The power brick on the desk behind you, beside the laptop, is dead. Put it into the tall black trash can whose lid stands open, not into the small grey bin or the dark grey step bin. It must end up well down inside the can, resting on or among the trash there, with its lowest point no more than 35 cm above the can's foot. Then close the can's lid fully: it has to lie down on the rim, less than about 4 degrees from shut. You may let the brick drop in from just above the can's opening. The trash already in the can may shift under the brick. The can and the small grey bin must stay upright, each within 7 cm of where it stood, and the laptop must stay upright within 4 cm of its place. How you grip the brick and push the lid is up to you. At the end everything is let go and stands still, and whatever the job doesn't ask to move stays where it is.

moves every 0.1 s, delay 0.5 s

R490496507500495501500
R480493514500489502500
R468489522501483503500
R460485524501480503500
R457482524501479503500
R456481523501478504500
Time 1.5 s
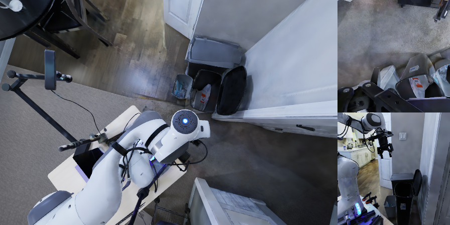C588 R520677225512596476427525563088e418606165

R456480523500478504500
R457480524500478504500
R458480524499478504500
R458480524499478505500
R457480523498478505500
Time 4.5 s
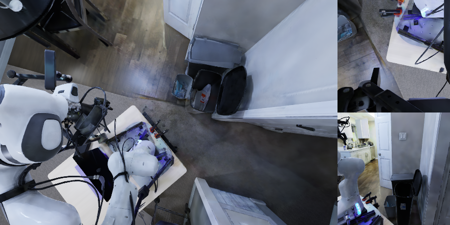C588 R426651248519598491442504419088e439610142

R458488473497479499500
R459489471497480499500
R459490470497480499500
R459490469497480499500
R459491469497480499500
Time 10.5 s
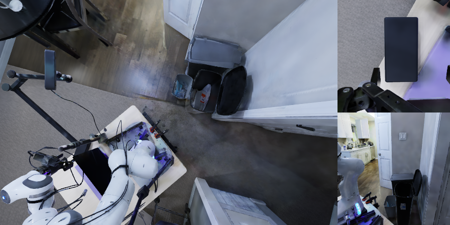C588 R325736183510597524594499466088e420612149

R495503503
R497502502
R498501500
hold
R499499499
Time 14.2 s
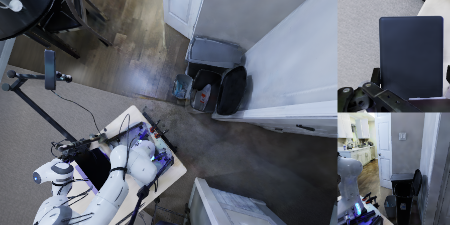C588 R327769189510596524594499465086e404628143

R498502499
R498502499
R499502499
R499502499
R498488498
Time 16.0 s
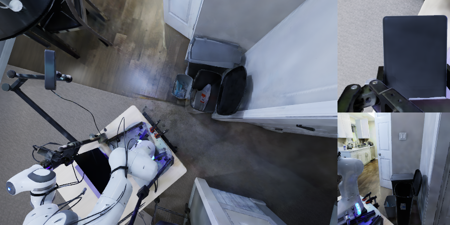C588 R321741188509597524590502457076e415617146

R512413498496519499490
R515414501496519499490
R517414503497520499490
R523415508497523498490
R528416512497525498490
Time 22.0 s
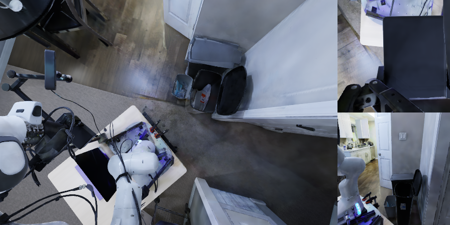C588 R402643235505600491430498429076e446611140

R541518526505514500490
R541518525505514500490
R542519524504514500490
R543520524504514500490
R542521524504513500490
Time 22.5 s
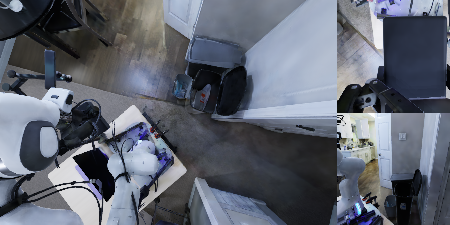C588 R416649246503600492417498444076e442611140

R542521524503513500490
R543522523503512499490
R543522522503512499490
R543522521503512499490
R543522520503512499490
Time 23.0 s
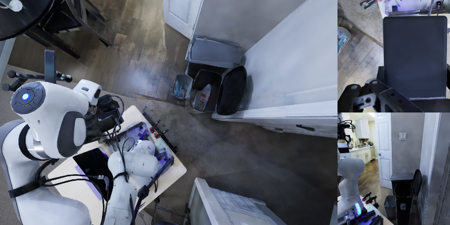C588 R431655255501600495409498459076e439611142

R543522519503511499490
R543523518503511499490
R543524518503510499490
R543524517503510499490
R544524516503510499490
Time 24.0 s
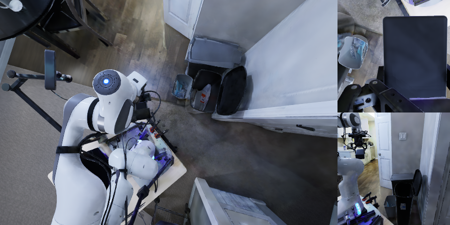C588 R460672269499600498401499488076e435604153

R543525515502509498490
R543525514502508498490
R543525514502508498490
R543525514502508498490
R543525514502507498490
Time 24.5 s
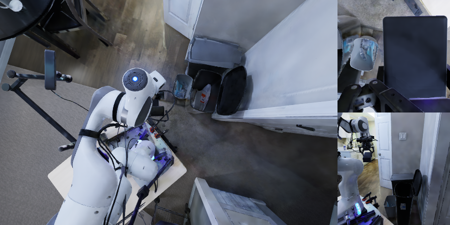C588 R475682275499600499400499501076e436600162

R542524514502507499490
R543524514502506499490
R543523515502505498490
R544523515502505498490
R543523515502504498490
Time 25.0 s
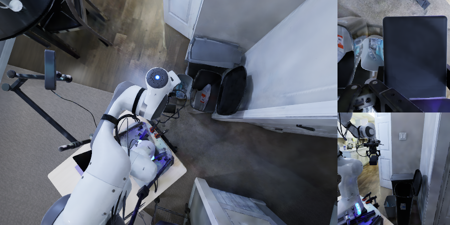C588 R490692280499600501401499512076e441596174

R543524515502503498490
R543524515502503498490
R544525515502502498490
R544525514
R544525514502500498490
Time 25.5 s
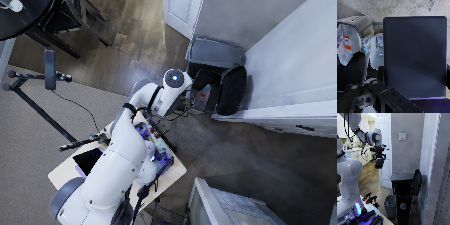C588 R504703284499600502402499521076e448594186

R543526514
R543526514502499498490
R542526514
R542526513503499499490
R542527513503498499490
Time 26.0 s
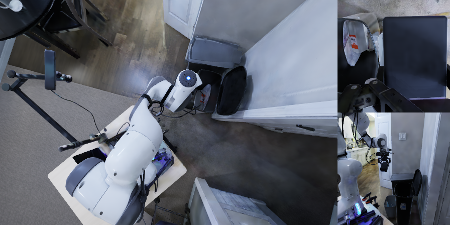C588 R518715289500600503404499528076e457595199

R541527513503498499490
R540527514503498499490
R540527515504498500490
R540526515504497500490
R540527515504497499490
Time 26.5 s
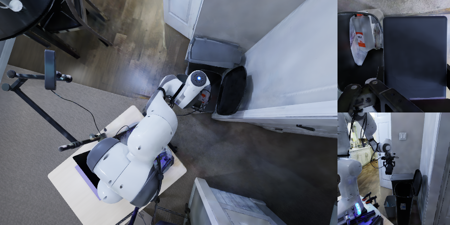C588 R530726292501600503405500530076e466598211

R540527514504497499490
R539528515504498499490
R538529515504498499490
R537530515504498499490
R536531515504497500490
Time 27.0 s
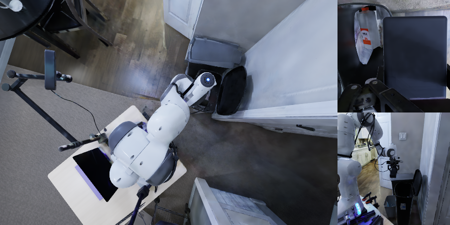C588 R544740295502600504405500530076e478606223

R533532515504497500490
R532533516504497500490
R531533516504498499490
R529535516504498499490
R527536516505498499490
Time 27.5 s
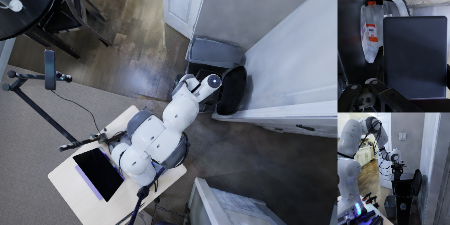C588 R557754298502600505405501531076e488616231

R526536515505498500490
R524537514505498500490
R524538514504498500490
R523538514504498499490
R520538515504498499490
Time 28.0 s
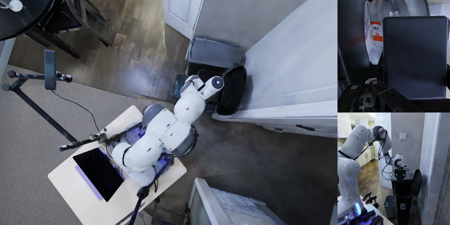C588 R566769301502600505405501530076e497629238

R518539515505497499490
R517539514505497499490
R516540513504498499490
R515540512504498499490
R515540513504498499490
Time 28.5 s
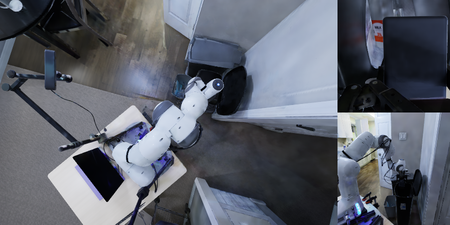C588 R572787303502600506405500530076e505644242

R514540513504498499490
R514540513504498499490
R513526512504498498514
R513511511504498498511
R513498510504498498511
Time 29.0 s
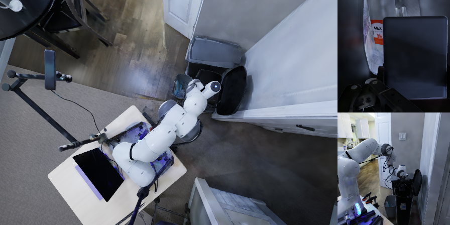C588 R574805304502600506405500530076e509660245

R511491508504498499506
R507492505503498500500
R503496501
R502497499
R500498498
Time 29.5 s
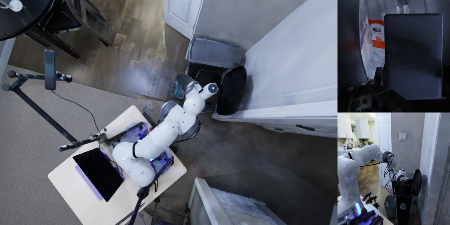C588 R575819306502600507405500530085e510674246

R499498499
R499498500
R498498500
R497484498
R497469495
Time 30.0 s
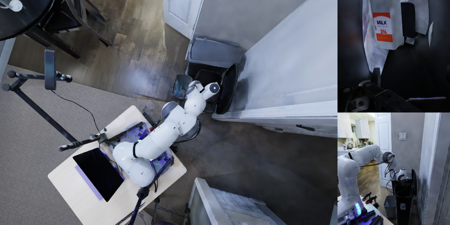C588 R578817308503600509404500529087e511674245

R495446491
R492428486498500501500
R489416482497500501500
R485411477496500502500
R482435476496501503500
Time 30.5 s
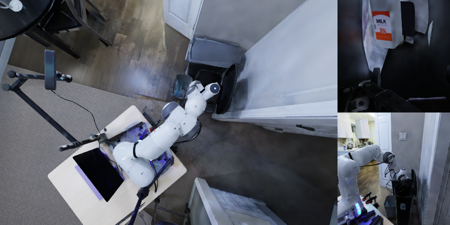C588 R578816308503599510404500528087e512672245

R480436474495501503500
R481435473495501503500
R483428472495501503500
R485419472495502503500
R490415469495502503500
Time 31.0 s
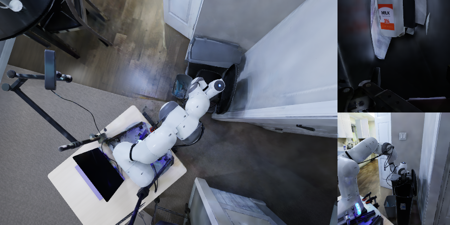C588 R580792309505599512404501527087e509654242

R495415468496503502500
R504419464496503502500
R512423462496503502500
R522430460496502503500
R530436460496501503500
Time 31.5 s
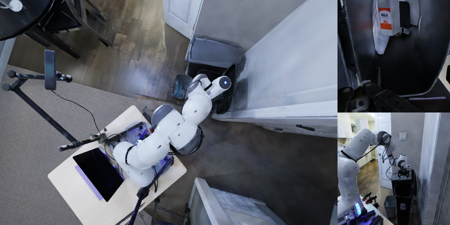C588 R578770306504599510403501526087e504635237

R533446465496501502500
R534454472497501502500
R522472483497501502500
R511487492498500502500
R502497497
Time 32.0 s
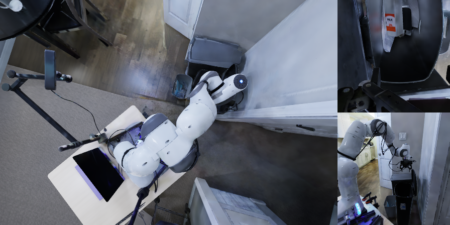C588 R583737295503600508404501528087e497619226

hold
hold
hold
hold
hold
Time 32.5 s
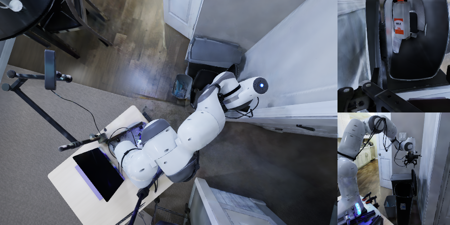C588 R593723287503600507404501528087e497616221

R503500501
R503501501
R502501501
hold
hold
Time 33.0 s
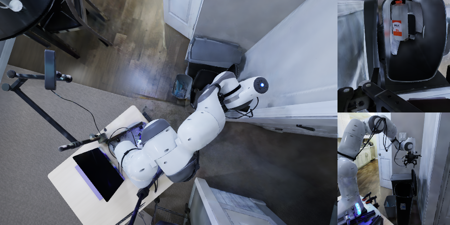C588 R592723286501600506404500528087e497616221

hold
hold
hold
R511505495499500495500
R522511491498499489500
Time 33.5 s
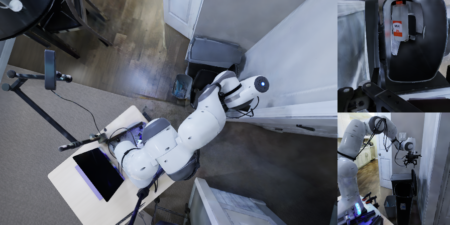C588 R593724287501600505404500527087e497617222

R530522488497499485500
R532532488498498483500
R528539488498498484500
R520542491499498487500
R512542493500499491500
R506540496501499494500
R502538497501500496500
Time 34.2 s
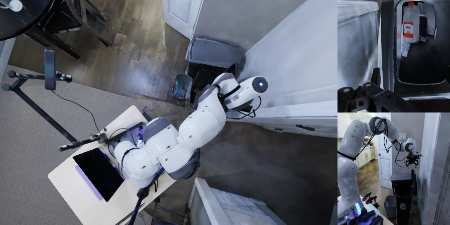C588 R600726284510599502404509526087e498618223

R491537499502500498500
R481537501502500500500
R479529502
R469516506502500501500
R460505509503500502500
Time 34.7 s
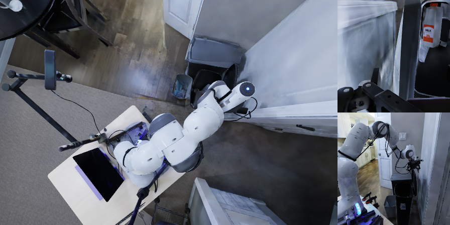C588 R606741281521598499405521524087e502623227

R452498511503500503500
R446490510503500505500
R443484507503500505500
R442471504503500507500
R441460500503501509500
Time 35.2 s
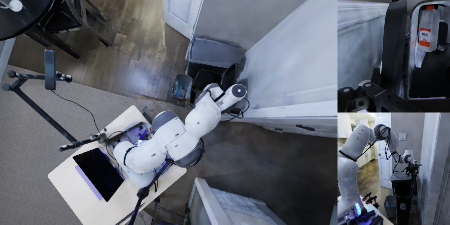C588 R601753281520598498405519524087e503627229

R442442497503501511500
R444429495503501513500
R457443493503500510500
R465453491503499508500
R470465490503498507500
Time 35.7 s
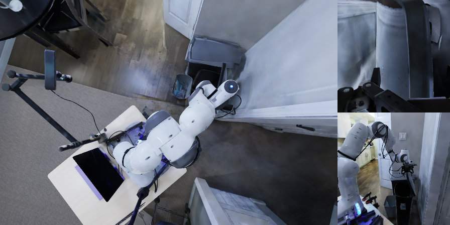C588 R586752287514599500404514523087e498622229

R476480491503498505500
R481489493503498504500
R485495494502498502500
R487498494502498502500
R488498495502498502500
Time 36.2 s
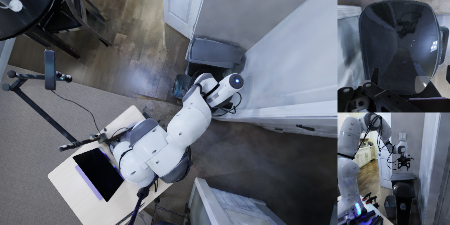C588 R574731288503600501403503525087e489611222

R489498495502498502500
R491497495
R494497496
R496497498
hold
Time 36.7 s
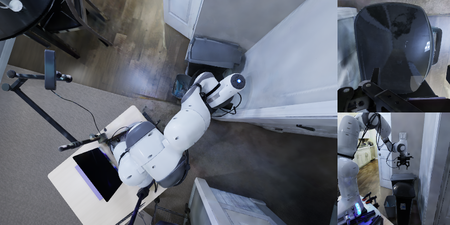C588 R571728288501600501403500525087e487609220

hold
R502502502
R503502502
R503502502
R503502502
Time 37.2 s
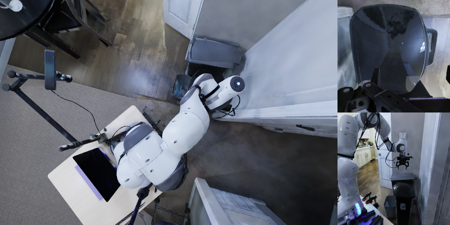C588 R568727286499600503403498523087e486607218

R503502502
R503502502
R503502502
R502502502
R502502501
R502502501
R502501501
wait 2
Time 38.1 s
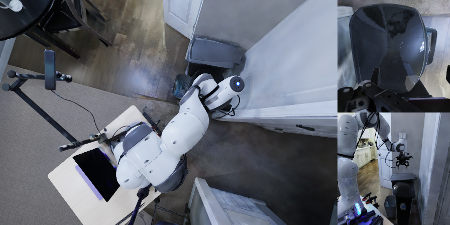C588 R568727286499600503403498523087e485607218

hold
R501499501
hold
hold
hold
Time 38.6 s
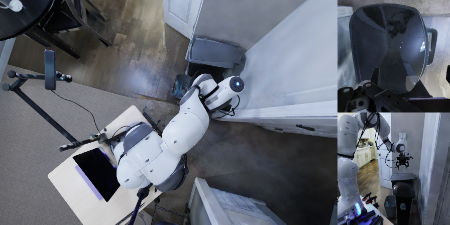C588 R568728286499600503403498523087e486607218

hold
hold
hold
hold
hold
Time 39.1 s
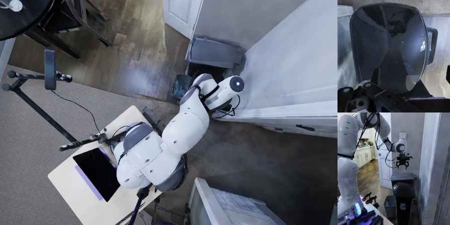C588 R568727286499600503403498523087e486607218

hold
hold
hold
hold
hold
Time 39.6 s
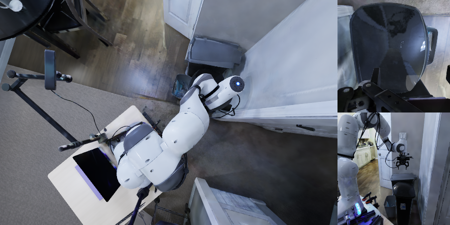C588 R568728286499600503403498523087e486607218

done
